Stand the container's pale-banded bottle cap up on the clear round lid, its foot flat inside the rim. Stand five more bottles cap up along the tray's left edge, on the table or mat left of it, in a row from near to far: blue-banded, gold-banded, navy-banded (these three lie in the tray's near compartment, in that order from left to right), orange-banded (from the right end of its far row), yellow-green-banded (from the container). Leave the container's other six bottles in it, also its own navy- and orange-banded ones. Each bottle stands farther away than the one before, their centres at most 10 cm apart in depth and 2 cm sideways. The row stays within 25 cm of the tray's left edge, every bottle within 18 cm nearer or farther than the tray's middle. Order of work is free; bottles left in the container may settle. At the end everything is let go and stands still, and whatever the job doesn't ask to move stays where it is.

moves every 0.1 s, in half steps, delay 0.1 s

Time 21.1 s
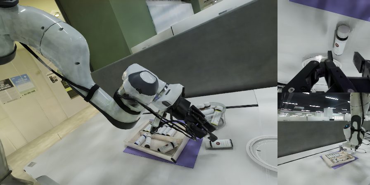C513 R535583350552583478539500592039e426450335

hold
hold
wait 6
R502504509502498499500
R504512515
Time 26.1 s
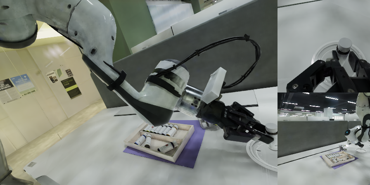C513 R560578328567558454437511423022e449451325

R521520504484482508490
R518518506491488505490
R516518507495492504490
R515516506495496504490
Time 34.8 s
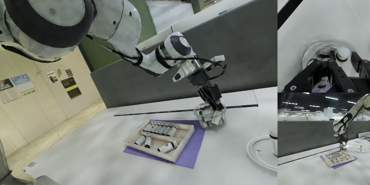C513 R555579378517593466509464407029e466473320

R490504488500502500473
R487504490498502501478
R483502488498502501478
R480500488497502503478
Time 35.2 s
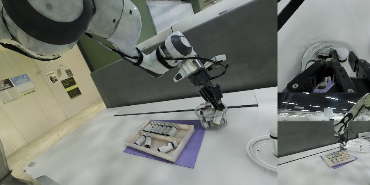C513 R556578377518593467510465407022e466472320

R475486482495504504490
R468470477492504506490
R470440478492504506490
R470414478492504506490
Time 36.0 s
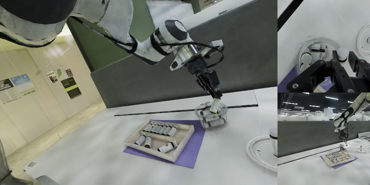C513 R556561376518592465507463407022e465463318

R469474484496498508490
R470496486495498509490
R471506487495498509490
R473506489496498508490
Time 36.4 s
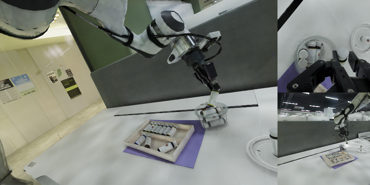C513 R556557375518592465507463407022e464459317

R475504492496498508490
R477500493496498508490
R479498494498498507490
R486496496
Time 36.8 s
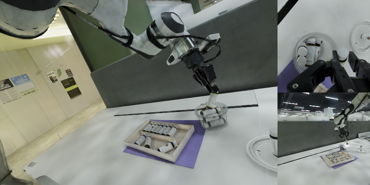C513 R554558375516592464509462408022e464459317

R493496495
R496496495
hold
hold
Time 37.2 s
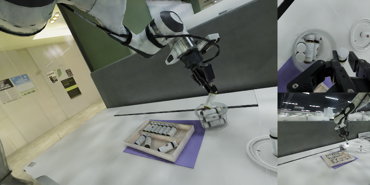C513 R553557374515592464509462408022e464458316

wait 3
R503502503
R503502503
R503502503
R503502503
R503502503
R499490506
R495478509500502497490
R469480525504500492490
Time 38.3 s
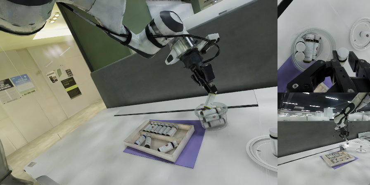C513 R552557374515592464510462408022e463457316

R446482538506500488490
R404496563510502477490
R372506578512502470490
R349514587514502463490
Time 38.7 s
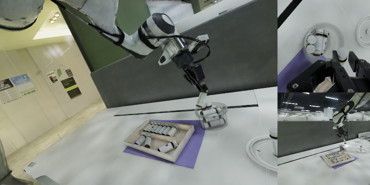C513 R545556382519593468509466406022e459453318

R336514590515500462490
R333514586517500461490
R339512584518502459490
R346510584518502459490
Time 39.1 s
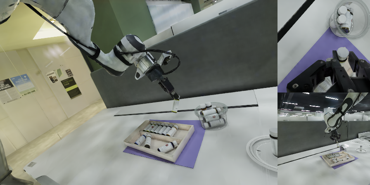C513 R520560399535590475505472404022e447445322

R353510586520502458490
R358512592520502458490
R360514598523502458490
R363522604523502458490
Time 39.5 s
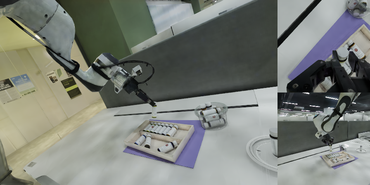C513 R494563413551584482501479402022e433443328

R365534610523502458490
R375546606523502458490
R385554612520502458490
R411554600519502464490
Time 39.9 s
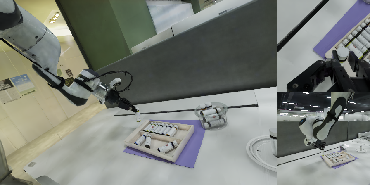C513 R466568428567574492500489401022e418449336

R437548590516504469490
R473532568514504476490
R502518553510504481490
R516504539509504485490
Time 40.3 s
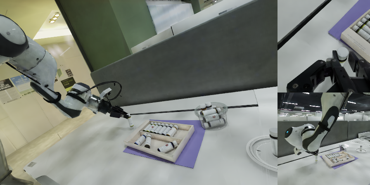C513 R455575435573568494499493400021e410459342

R521496529508504488490
R517494525507502489490
R512496521507502489490
R509498518505502491490
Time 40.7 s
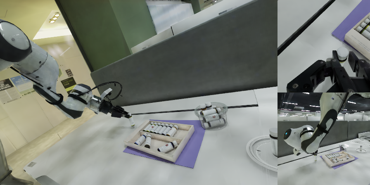C513 R457575438574567495498494400021e410462343

R507500515507502492490
R503502510503502495490
R501502504
R500500503
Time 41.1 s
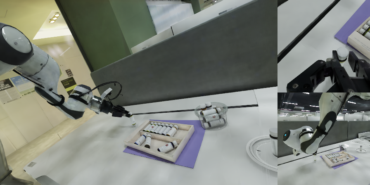C513 R457575439576565495497496400021e409464344

hold
hold
R500496497
R500498497
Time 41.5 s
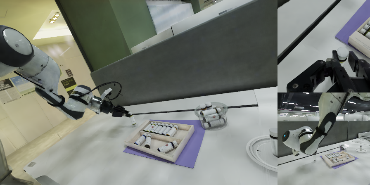C513 R457575440577564496497497400021e409465344

R499498496
R499498496
R499498496
R499498496
R499504498503500500490
R498508501506502501490
R498518501507504502490
R498526501507504502490
R498534501
R498538504
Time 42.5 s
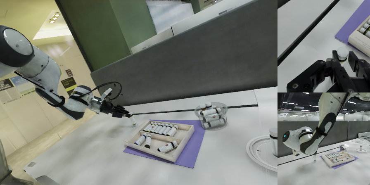C513 R457576439577564495495499400021e409465344

R498534507
R499526511
R499522511504498502517
R499520511504498502517
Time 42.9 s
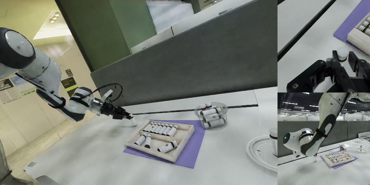C513 R457578438577564494494498400021e409466344

R499520511504498502517
R499516511504498502510
R499512508
R501504504501498502500
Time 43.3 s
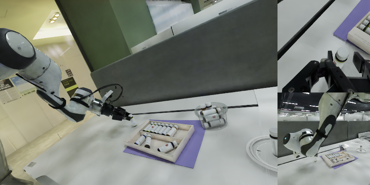C513 R457579438577564495494499400039e409467344

R502476499498498501500
R501450494
R502420490498502501500
R503394485496506501500
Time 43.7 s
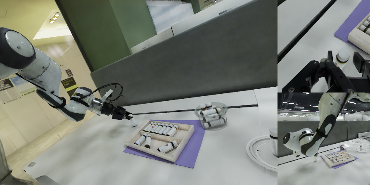C513 R458575440577564495494500400039e409465344

R514416463498522504500
R521448444501538507500
R540492419506564511500
R555520406512586511500
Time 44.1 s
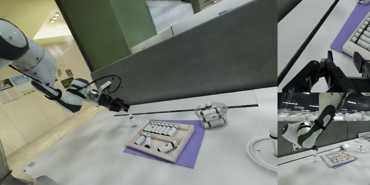C513 R462564435575564484477502403039e411461342

R567536405516602510461
R573546412520610509461
R574554420523616510465
R572558426524616511473
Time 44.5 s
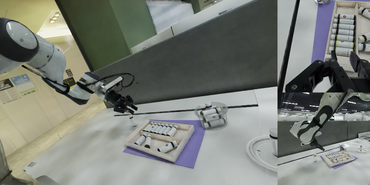C513 R473567418556569454430509429018e419467343

R570558428527618511483
R567556430527618511491
R566552429524618511500
R563546428524618511500
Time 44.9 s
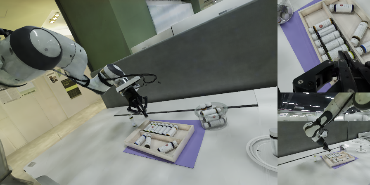C513 R486575405520577440402512483000e434476341

R560542428524618511500
R557538428523618512500
R549532437523606512500
R540530444522596511500
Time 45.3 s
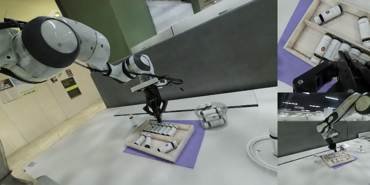C513 R498580393487583446407509536000e448478336

R517520461518572509500
R497506477512552508500
R478492495508530507500
R469488507505516503500
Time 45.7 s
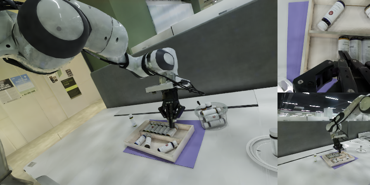C513 R506585385466586461427503569000e458476328

R468486511505508503500
R472488510505504503500
R478490505505504503500
R483492504505504503500
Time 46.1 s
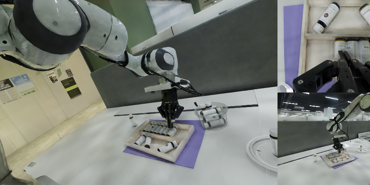C513 R504585386466586462428502570000e458474328

R484492500
R487496497
R492500496
R496502495
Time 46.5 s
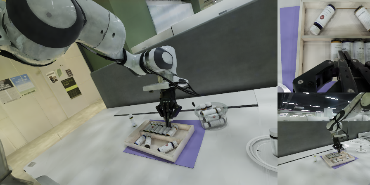C513 R502583386465586464429500571000e458471327

R500504497
hold
R503502503
R503500503
